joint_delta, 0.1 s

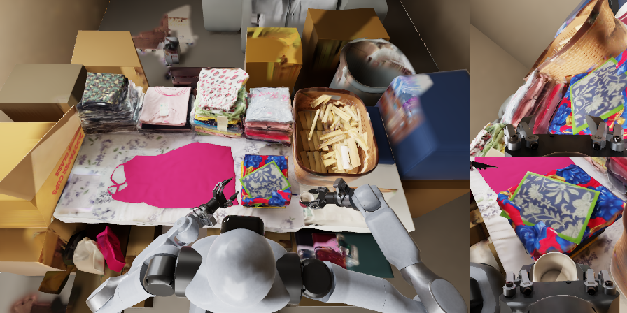R joints -143 10 102 115 48 -28 -55, 365 -296 200, 30 55 -78, 86 -50 -2, 61. L joints 82 -48 -9 -135 24 14 9, 397 22 223, 76 -62 -20, -53 -41 -74, 75. Camera -94 18 1323, 50 1 -86, 4 -100 2

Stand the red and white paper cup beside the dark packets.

R523446505574623393674494 L472426508487391577557504
